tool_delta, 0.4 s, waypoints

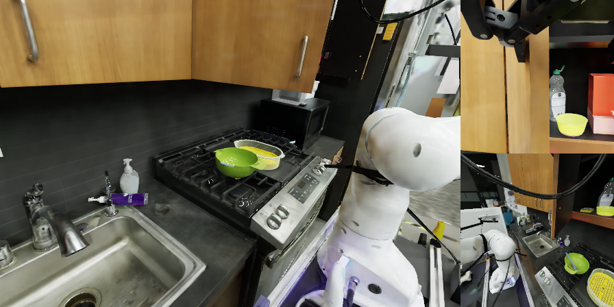R 255 -240 727, -80 44 41, 47 1 88, 88. Camera 727, 4 41 91, 100 -9 0

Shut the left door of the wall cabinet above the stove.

R509558517496501500501
